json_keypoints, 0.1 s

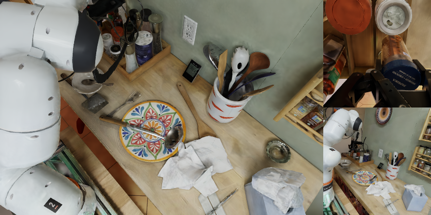R 492 525 138, -2 17 -99, -100 0 2, 51. Camera 157 -259 824, 34 35 -87, 73 -69 1
{"arm": {"points": [494.0, 504.8, 256.5, 527.4, 524.9, 137.6, 456.9, 524.7, 138.7]}}

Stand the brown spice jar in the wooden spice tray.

{"arm": {"points": [495.4, 505.1, 254.2, 510.6, 525.6, 135.9, 480.2, 525.3, 135.9]}}
